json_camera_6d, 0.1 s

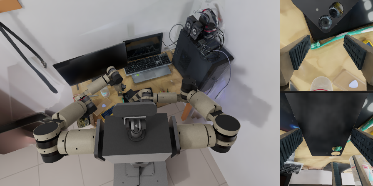R -46 38 1322, -28 16 95, -74 60 -31, 72. L -143 2 1333, 15 49 86, -6 87 -49, 53. Camera 1236, -2 -49 -87
{"right": {"position": [-0.046, 0.038, 1.322], "rotation": [0.618, 0.785, 0.051, -0.736, 0.600, -0.314], "gripper": 0.072}, "left": {"position": [-0.143, 0.002, 1.333], "rotation": [0.987, -0.026, -0.159, -0.055, 0.872, -0.487], "gripper": 0.053}}

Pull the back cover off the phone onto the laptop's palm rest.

{"right": {"position": [-0.046, 0.035, 1.317], "rotation": [0.614, 0.787, 0.061, -0.737, 0.599, -0.314], "gripper": 0.061}, "left": {"position": [-0.148, -0.004, 1.324], "rotation": [0.987, -0.030, -0.157, -0.051, 0.872, -0.487], "gripper": 0.054}}
